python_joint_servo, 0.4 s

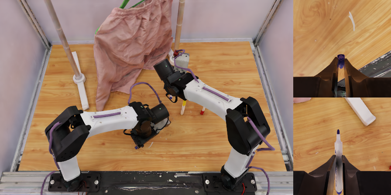R joints 38 100 75 -28 34 40, 386 -101 135, 73 -13 -67, -22 -97 -5, 12. L joints -59 103 68 -51 1 -6, 147 48 46, 2 -7 -100, -80 -60 2, 11. Camera -171 -9 979, 50 3 -86, 0 -100 -3
right.servo_j([0.662, 1.753, 1.311, -0.483, 0.602, 0.698])
right.gripper.move(0.012)
left.servo_j([-1.027, 1.793, 1.184, -0.885, 0.010, -0.105])
left.gripper.move(0.011)

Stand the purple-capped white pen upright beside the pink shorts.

right.servo_j([0.698, 1.399, 1.046, -0.280, 0.590, 0.438])
right.gripper.move(0.000)
left.servo_j([-0.990, 1.533, 1.049, -0.755, -0.070, -0.241])
left.gripper.move(0.000)
